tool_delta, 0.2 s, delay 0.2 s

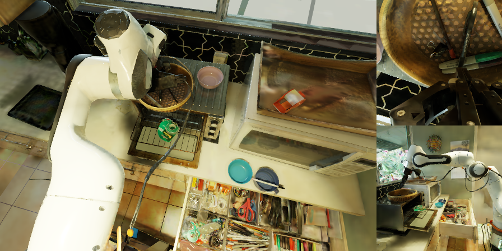R -117 507 485, 9 89 45, -98 16 -12, 3. Camera 882, 0 89 46, 100 0 0

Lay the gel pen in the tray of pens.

R509509517488508507521
